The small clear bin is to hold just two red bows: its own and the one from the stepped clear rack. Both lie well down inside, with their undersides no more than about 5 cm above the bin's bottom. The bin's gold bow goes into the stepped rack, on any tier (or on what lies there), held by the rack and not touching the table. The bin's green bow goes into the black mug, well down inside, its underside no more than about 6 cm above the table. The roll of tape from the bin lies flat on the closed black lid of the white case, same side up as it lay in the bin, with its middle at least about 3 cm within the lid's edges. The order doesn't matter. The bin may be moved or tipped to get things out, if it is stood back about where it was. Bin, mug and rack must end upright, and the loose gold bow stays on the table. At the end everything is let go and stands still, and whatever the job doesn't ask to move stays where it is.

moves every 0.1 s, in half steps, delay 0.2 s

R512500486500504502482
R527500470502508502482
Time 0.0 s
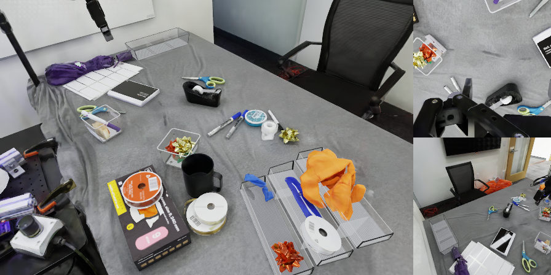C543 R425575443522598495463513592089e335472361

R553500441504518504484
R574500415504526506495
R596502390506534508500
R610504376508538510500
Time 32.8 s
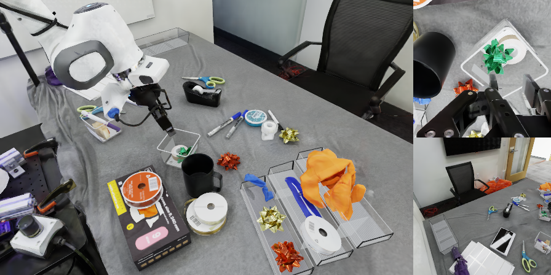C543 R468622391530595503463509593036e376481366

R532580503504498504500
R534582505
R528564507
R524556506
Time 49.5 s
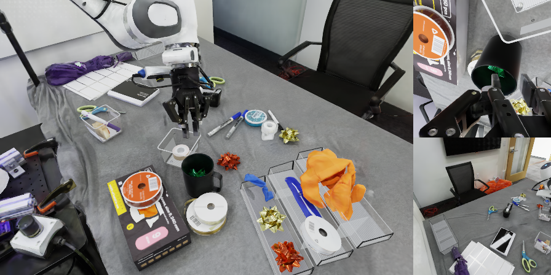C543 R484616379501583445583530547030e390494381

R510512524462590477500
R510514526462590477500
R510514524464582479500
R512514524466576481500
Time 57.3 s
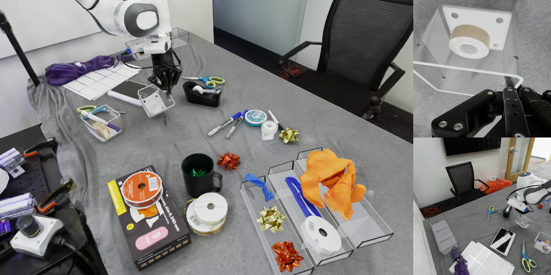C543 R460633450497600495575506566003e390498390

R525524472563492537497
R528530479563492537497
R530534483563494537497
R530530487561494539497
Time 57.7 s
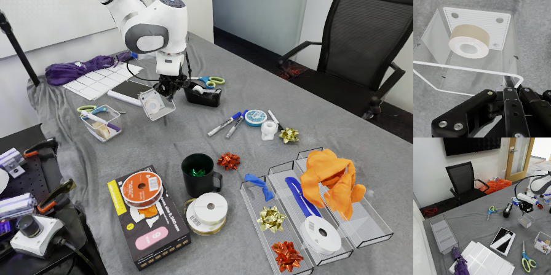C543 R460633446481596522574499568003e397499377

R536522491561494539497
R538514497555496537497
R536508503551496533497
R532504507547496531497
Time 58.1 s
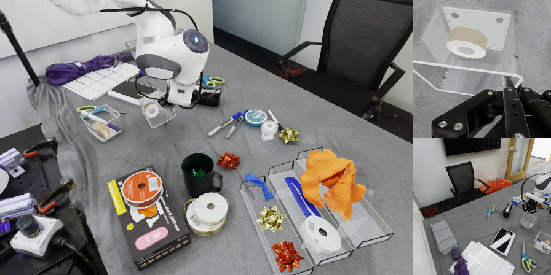C543 R461637442465582546574494567003e407507364

R526500508547496529497
R524500508546498527497
R524502504544498527497
R520502504542498527497
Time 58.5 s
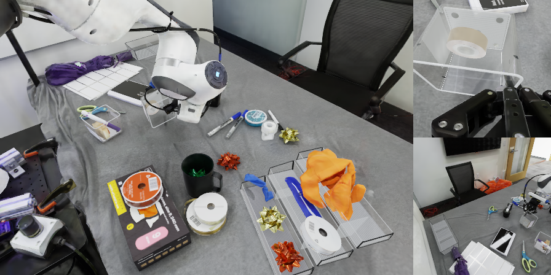C543 R462638443453563562575491566003e414518356

R518504504542498525497
R516504506540500523497
R514504506536500521497
R506502512528500517497
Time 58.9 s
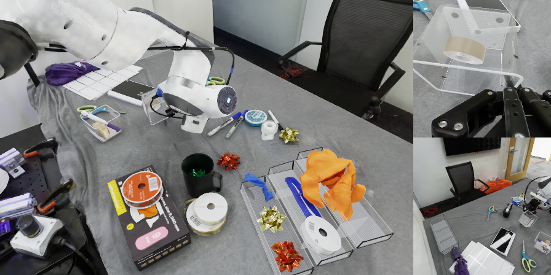C543 R462637445447546571576489564003e418528352

R500498518520498510497
R496496520514498506497
R494494518510498504497
R498498506506498502497
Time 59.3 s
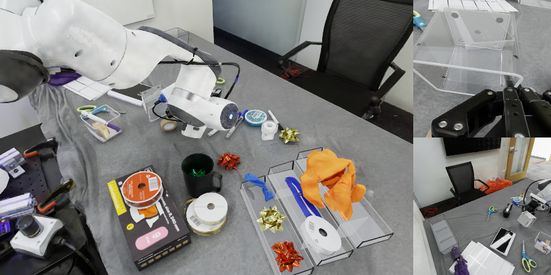C543 R461637449445537575577487563003e419534350

R502506496
R504512488
R506514484
R506514482
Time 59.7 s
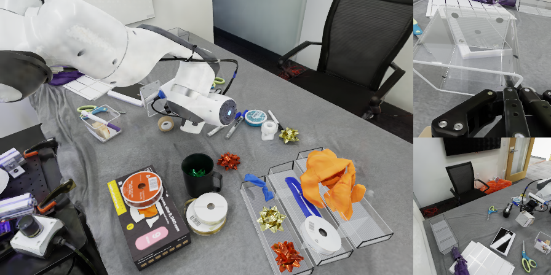C543 R459634452444535575576486563003e420534351

R506514482
R506512484
R504510488
R504504494
R504502500
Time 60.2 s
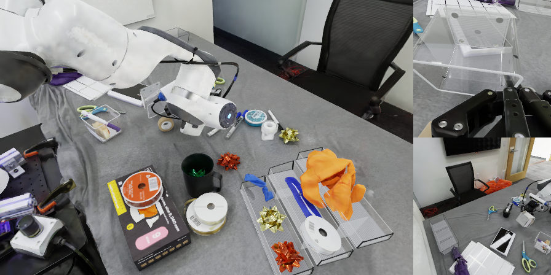C543 R460636450445534576577486562003e420534351

R504500504
R502500504
hold
hold
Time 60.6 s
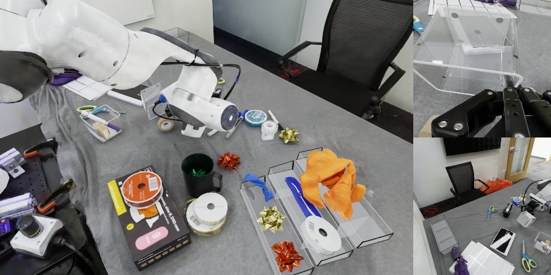C543 R460636450444534575576486563003e420535351

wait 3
R496486502494502494497
R494474506486502486497
R490456512472502473497
R484440518461504463497
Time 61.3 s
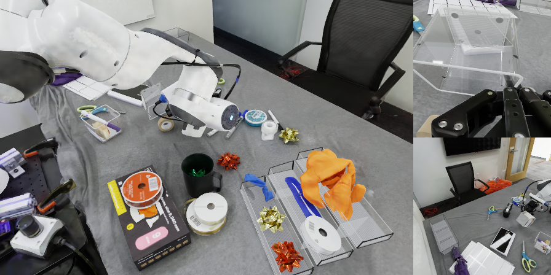C543 R460636450444534575576486563003e420534352

R476444514453502461497
R470452503447504463497
R470470489435504463497
R474486478423504461497
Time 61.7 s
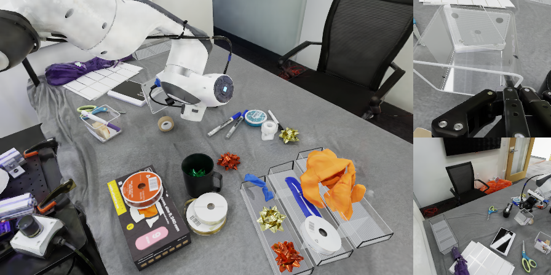C543 R461628456452553570574482564003e414520358

R481494470413504456497
R487490472409506454497
R491484472409506450497
R495482472413506450497
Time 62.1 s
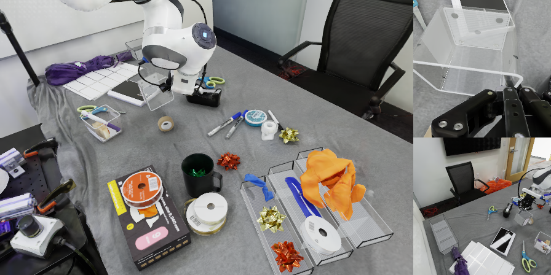C543 R459627455461578549573493568003e406506368

R498482474425506455497
R502484476437506459497
R509484462451514471497
R511480448460522481497
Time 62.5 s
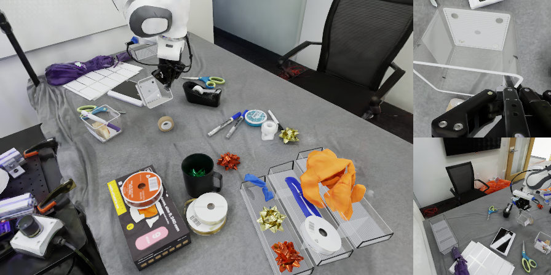C543 R458625454483598508573508568003e393497383

R526478420462530487497
R536478399462534489497
R546482379454542491497
R548486369450548491497
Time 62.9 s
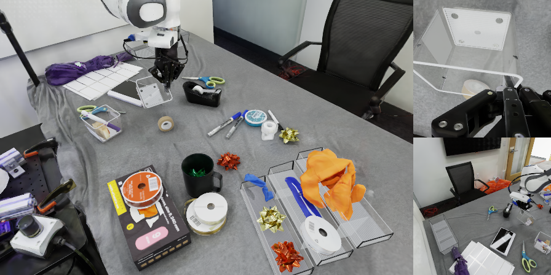C543 R460624447488599492581514557003e389496388

R553490359442556489497
R559496355438560489497
R565504351434562487497
R569508351434562489497
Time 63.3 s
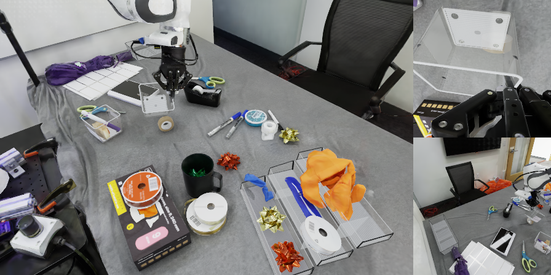C543 R466621425485594471592524529003e390497388

R573512353434560489497
R573512357434560489497
R568514379440550489497
R562516401448542489497
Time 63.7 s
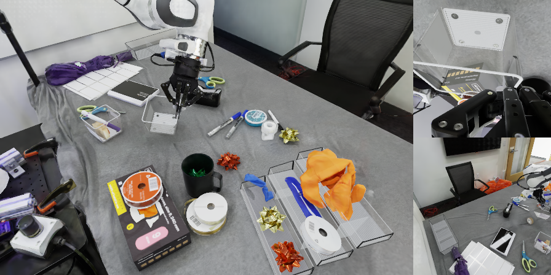C543 R473620401473582449596525489003e396505391

R549538437462526491497
R539556463474516494497
R528568483484506496497
R522570492492502496497
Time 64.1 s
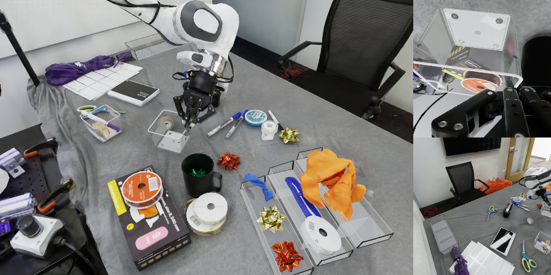C543 R479622386463570439591517463003e404518394

R518560496494500496497
R516552498
R516544500
R516542500
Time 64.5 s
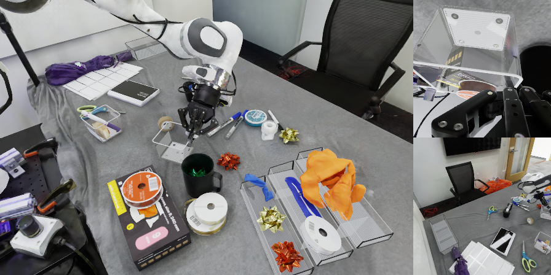C543 R480631384461567436591515460003e408526395

R516534500
R516526500
R516520500
R514518500
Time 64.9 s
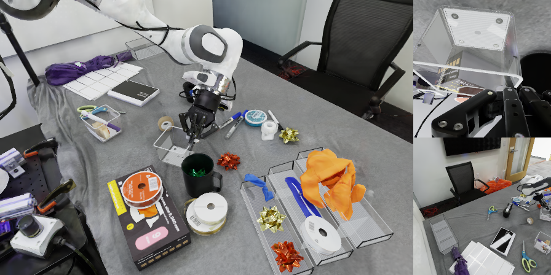C543 R480634384461566435590514460003e409530396

R512516500504498496523
R508512500502498498523
R504508500502498500522
R502504502500498500512
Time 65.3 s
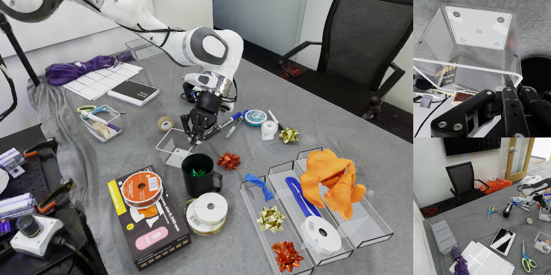C543 R482636384462567436591513460014e409530395

hold
hold
hold
hold
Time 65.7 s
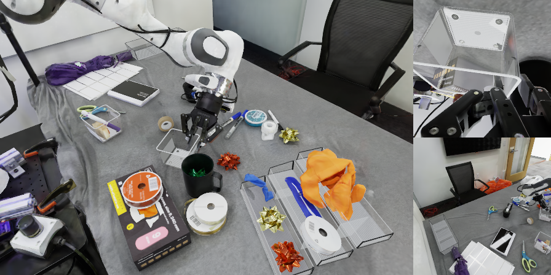C543 R482637384462567436591514461026e409531395

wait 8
R500480498
R500462498
R500428496
R498398494
R496398490502494504500
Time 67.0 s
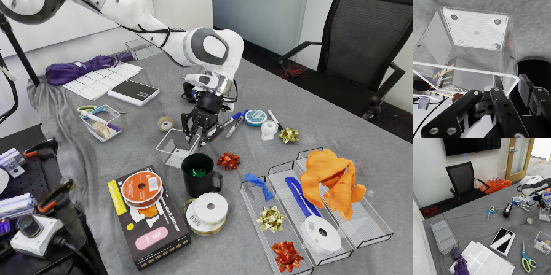C543 R483635384464568436591512461026e409529395

R494410486506486506500
R497430472510468512500
R499444458514452516500
R515456434520436518540
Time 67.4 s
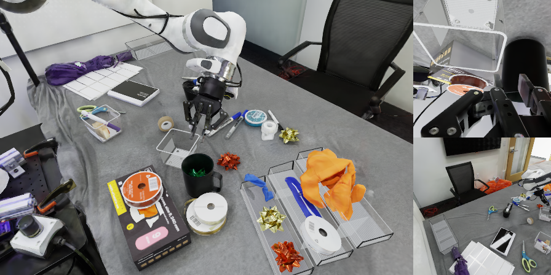C543 R487623383467569435593512465026e407523393

R526460416524424520540
R538464391528420521537
R544468371530418523527
R542476369530420523517
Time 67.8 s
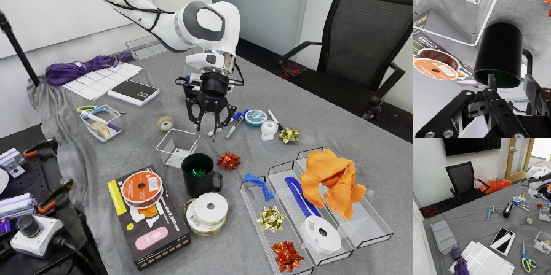C543 R494619376483572433598518494044e405515390

R540484375528422521508
R538490385528418521500
R540492393528416521500
R542494397528412521500
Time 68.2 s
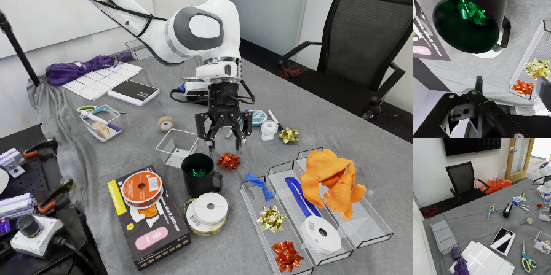C543 R507617356502580440591524535066e403505378

R544496397528412521500
R546504399528410519500
R548512405528412519500
R548528413530412519500
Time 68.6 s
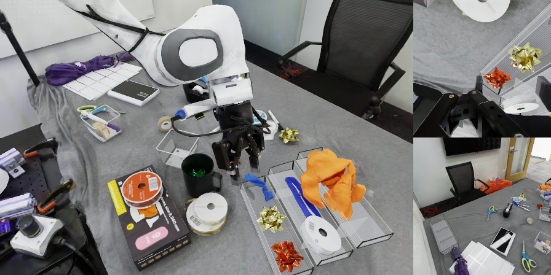C543 R518617336519588457561523575066e403502362

R556540417530412519500
R563558421530412517500
R571572423530412515500
R569580435528420511500
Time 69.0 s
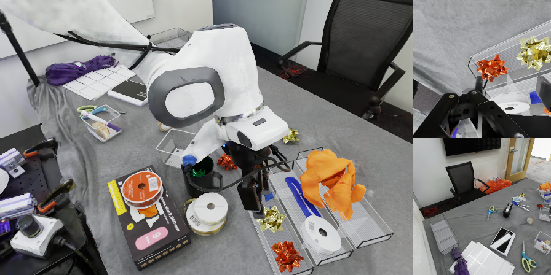C543 R523619323523594476527517595066e404505346

R563582447526430510500
R551566469520448508500
R540550485516460508500
R528530503512474506500
